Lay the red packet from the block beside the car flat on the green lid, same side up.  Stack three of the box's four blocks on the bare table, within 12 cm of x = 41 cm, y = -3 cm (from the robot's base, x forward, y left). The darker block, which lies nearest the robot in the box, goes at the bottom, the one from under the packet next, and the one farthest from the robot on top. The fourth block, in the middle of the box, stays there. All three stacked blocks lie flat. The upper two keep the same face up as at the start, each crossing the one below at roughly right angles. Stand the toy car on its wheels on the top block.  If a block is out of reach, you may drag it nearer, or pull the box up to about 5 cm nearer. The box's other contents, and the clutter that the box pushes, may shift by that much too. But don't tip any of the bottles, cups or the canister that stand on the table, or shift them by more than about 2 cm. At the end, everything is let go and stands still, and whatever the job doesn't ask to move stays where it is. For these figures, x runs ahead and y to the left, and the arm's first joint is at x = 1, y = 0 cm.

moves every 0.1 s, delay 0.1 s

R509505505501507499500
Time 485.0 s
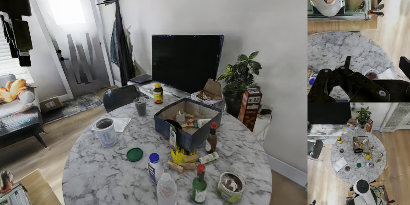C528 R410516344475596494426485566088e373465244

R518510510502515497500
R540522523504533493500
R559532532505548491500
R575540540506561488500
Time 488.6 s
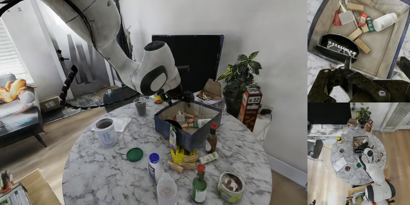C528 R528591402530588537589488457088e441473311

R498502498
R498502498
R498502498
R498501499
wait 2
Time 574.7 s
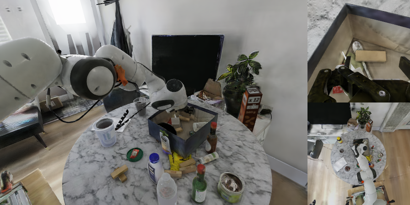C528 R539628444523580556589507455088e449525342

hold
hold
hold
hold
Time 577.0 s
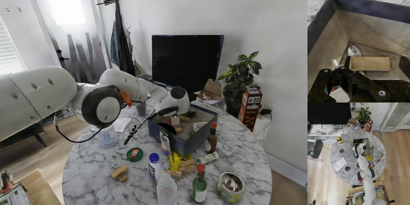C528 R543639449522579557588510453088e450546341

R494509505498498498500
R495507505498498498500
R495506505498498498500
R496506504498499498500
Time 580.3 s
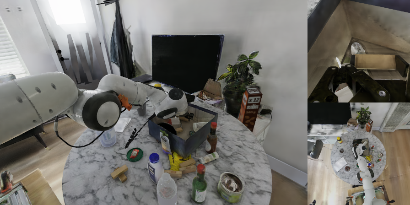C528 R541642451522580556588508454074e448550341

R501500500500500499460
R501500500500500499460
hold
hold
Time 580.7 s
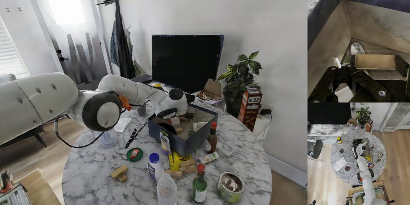C528 R542642451522580556588508454074e448551341

hold
hold
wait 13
R499495497
R497491495499499501490
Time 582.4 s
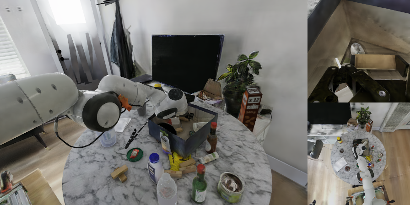C528 R542642451523580556589507454074e448550341

R489482488497499502490
R480473481496498504490
R464460469495496505490
R452456463494495506490
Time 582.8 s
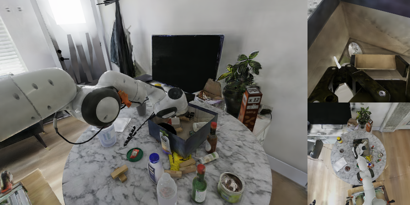C528 R542639449524580556589504455074e448544342

R431449447492492507490
R427470440490492510490
R412483425489481508490
R405493420490473505490
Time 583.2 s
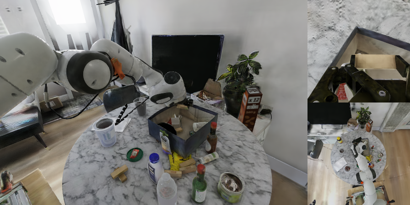C528 R537617449523578559592502461074e448519341

R395481416494459501490
R404475426496461500490
R425463435502457499490
R446456444507455499490
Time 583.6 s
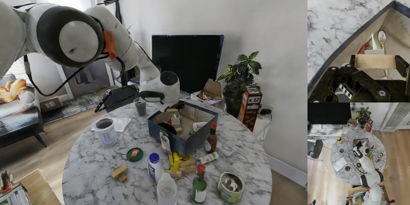C528 R518615433505580560600498493074e450497329

R456463443508450501490
R461473439507447502490
R458486433504443501490
R453495432501440499490
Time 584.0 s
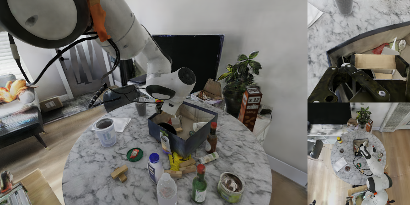C528 R508606418475576560591496542074e454487315

R449501432500437497490
R449503433500435496490
R447505432501435496490
R447507430502435496490
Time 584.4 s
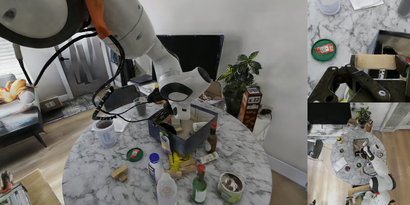C528 R495608398447578534547493588074e456487310

R446509428501437496490e483484506
R443510428500440495490e474476507
R439511430499445494490
R437508429498450494490
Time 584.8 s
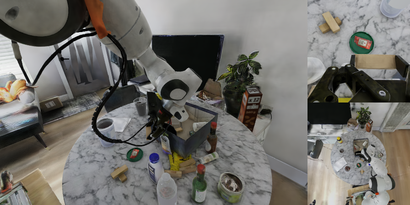C528 R482614379441581500485489598074e454486312

R440507432497456494490
R444508434497461493490
R449512441497469495490
R452515448496476497490
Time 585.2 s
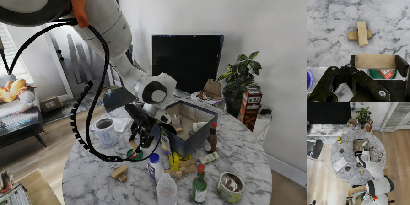C528 R467620364451583474443493582074e448480314

R459516457495485499490
R465517464495491500490
R474512471495495501490
R480508475495497502490
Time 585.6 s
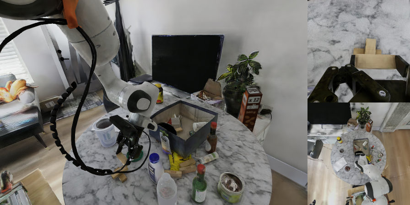C528 R455627354457582463431496572074e444478316

R488504481496499502490
R493501486497499501490
R496499489
R497497490
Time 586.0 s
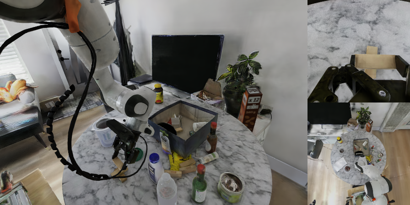C528 R452629351455580461430496571074e445479316

R497497490
R497497491
R497496491
R497496493
R498495495
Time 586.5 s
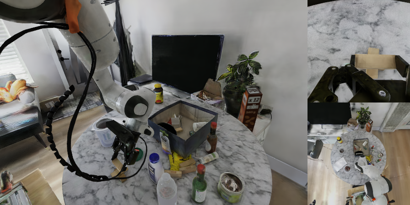C528 R451630350455580460430497571074e445479316

R499495497
R500495498
R500495499
R500496499
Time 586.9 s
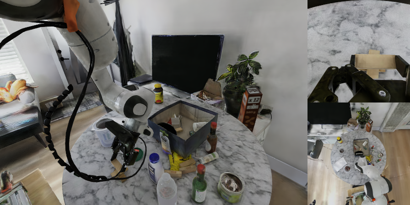C528 R451629349456580459429497571074e444478316

R500498499
hold
hold
hold
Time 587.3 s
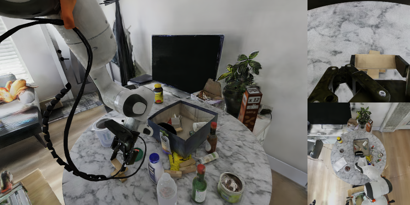C528 R451628349456580459429498571074e444478316

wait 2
R499508504
R498516507499499500490
R498521508
R499526509
R502527510
R504527510
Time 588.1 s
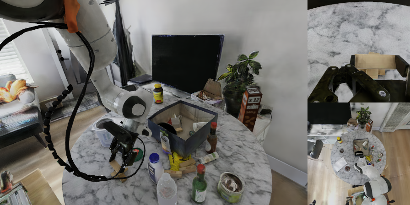C528 R449631348456579457428498569074e444479318

R505522508
R504518507
R504514508
R504511508
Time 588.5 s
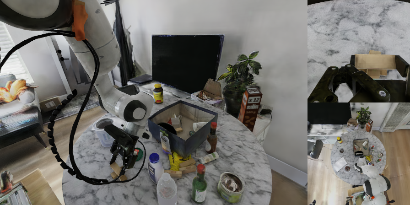C528 R449634348456579457428497569074e446482319

R505510509
R505510509
R504510508
R503510507
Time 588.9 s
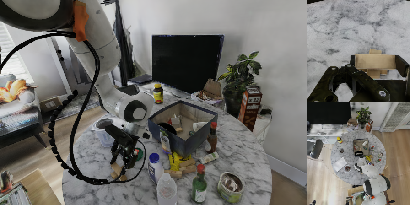C528 R450635349456579457428498569074e446482319

R501508505
R501505503
R500502501
hold
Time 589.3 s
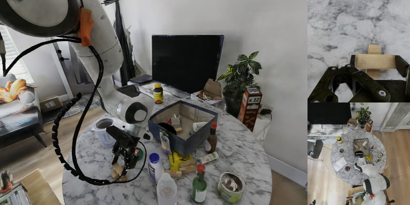C528 R450637350457579458429498570074e447484320

R500498500
R500498500
R500498500
R500498499
R499498499
R499498499
R499498499
R499498499
R499498499501499500515
R499498499501499500515
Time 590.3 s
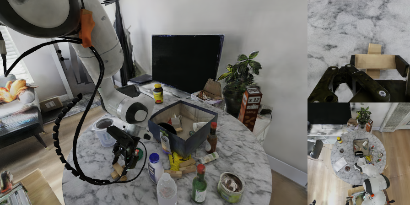C528 R451637351457580458429498570074e448484320

R499498499501499500515
R500498499501500500509
R500498498
R500498498
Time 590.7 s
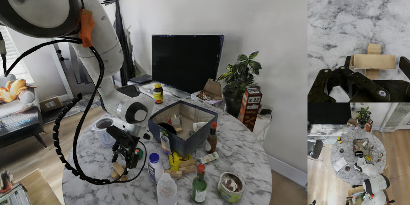C528 R450637351457580458428498570088e447484320

R500498498
R500499498
hold
hold
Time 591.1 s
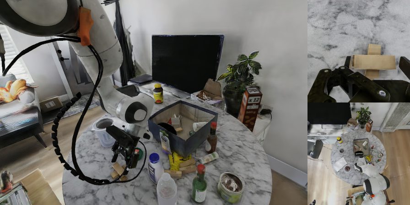C528 R450637350457580458428498570088e447484320

hold
R500495501
R501491503
R503481505499499502500
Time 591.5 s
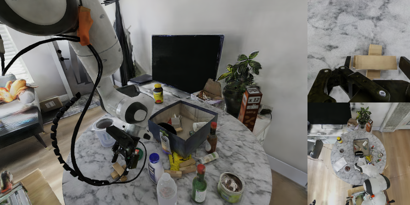C528 R451637350457580458429498570088e447483320

R505472505
R509457510496506501500
R515445516493513499500
R530438532487532492500
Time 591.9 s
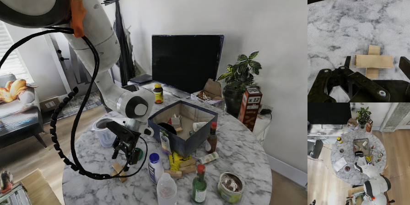C528 R453630351457580458429499571088e445480318

R543435546482549486500
R561448557481562480460
R575462562482568476460
R584480561483571474460
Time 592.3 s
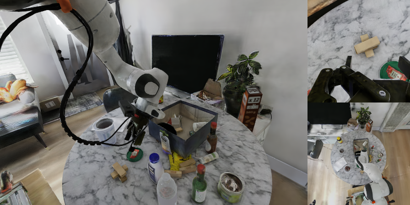C528 R467612363453583469470518594080e442476315

R587492561485573473470
R590505561487573472480
R591514560489572472491
R590523558490567474500
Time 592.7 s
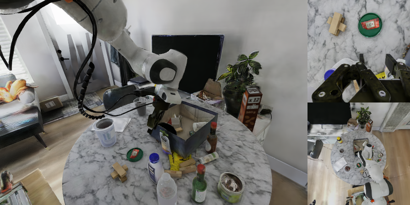C528 R494605378466594490547526584045e443477316

R591528557492563476500
R587534556493555479500
R585538556494549481500e518577553
R580543554495541483500e519588551
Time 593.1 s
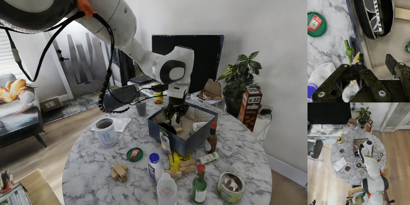C528 R519608391488599499592511538046e446486324

R575546554496535484500
R564547550498525488500
R554547545500517491500
R538544534501507496500
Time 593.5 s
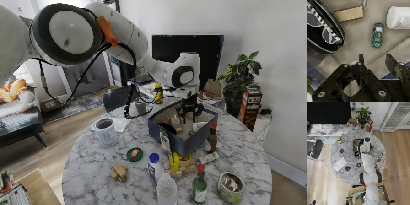C528 R541616402504600498600496505046e450505334

R525540525502501499500
R507531512502498502500
R493523502501497503500
R487516503501497504500
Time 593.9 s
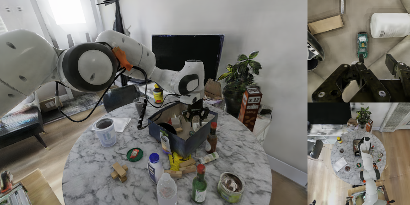C528 R549625405507600499600493501046e455520336

R486511506501497503500
R486509507501498503500
R487509507501498503500
R487509507501498503500
R487508507501498503500
